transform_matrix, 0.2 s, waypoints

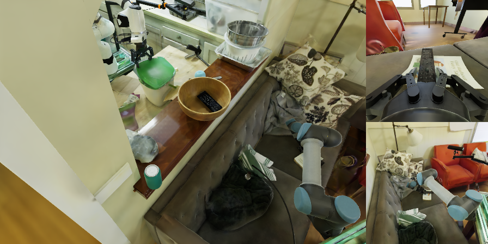R 463 -451 144, -84 -19 -50, -22 98 0, 56. Camera -43 844 1726, 58 -24 -78, -38 -92 0
matrix: -0.488 -0.220 -0.845 0.463 -0.110 0.976 -0.190 -0.451 0.866 0.000 -0.500 0.144; gripper: 0.056

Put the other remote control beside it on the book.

matrix: -0.488 -0.221 -0.844 0.463 -0.110 0.975 -0.192 -0.450 0.866 -0.001 -0.501 0.148
